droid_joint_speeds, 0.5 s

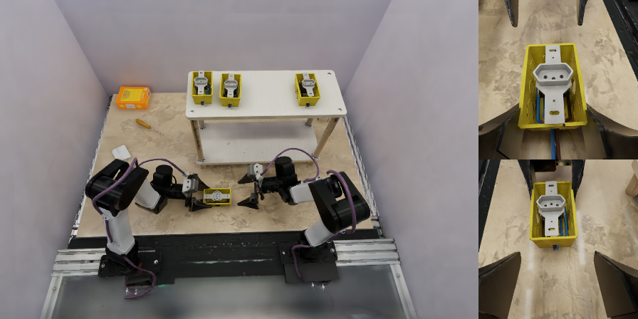R joints 18 89 20 33 -65 -31, 221 -83 67, 6 97 -26, 100 -7 -3, 85. L joints -25 112 24 60 66 26, 220 35 31, -7 -98 -18, -100 7 1, 60. Camera -166 -26 983, 50 -6 -87, -7 -100 3

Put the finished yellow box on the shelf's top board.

[0.05, 0.17, 0.00, 0.22, 0.06, 0.10, 0.00, 0.00, 0.00, 0.00, 0.00, 0.00, 0.00, 0.77]
